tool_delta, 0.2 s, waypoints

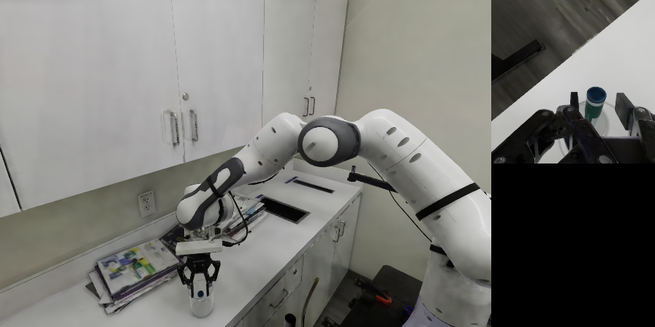R -146 649 604, 6 91 -42, -99 0 -14, 44. Camera 760, 0 33 94, 100 0 0

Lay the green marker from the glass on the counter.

R499499505499499500458
